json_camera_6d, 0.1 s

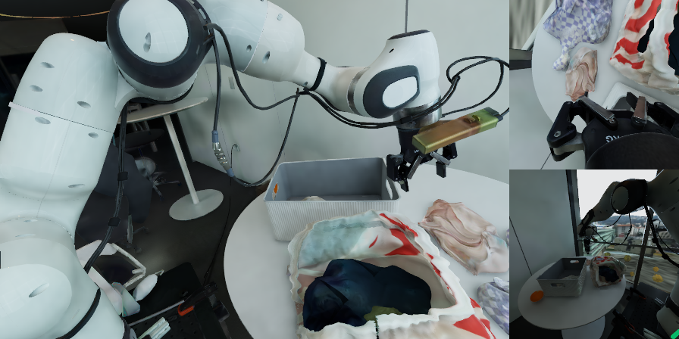R 410 34 608, 37 83 42, -92 38 7, 88. Camera 556, -20 -90 -40
{"arm": {"position": [0.410, 0.034, 0.608], "rotation": [0.101, 0.409, -0.907, -0.922, 0.380, 0.069], "gripper": 0.088}}

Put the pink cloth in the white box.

{"arm": {"position": [0.444, 0.043, 0.593], "rotation": [0.044, 0.455, -0.889, -0.914, 0.377, 0.148], "gripper": 0.088}}
